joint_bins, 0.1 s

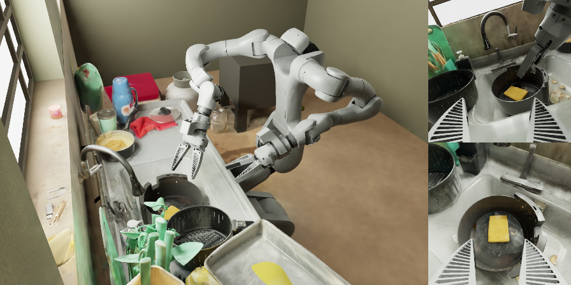R joints -5 -25 -86 -108 127 -35 -63, 526 145 192, 47 35 -81, 58 -81 -1, 88. L joints 155 -10 -4 -168 22 23 -20, 363 260 227, 93 1 -36, -10 -96 -27, 119. Camera 796 1252 1107, -28 -78 -56, -94 34 0

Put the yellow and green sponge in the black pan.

132 112 125 109 126 135 130 191 128 128 128 128 128 128 128 252
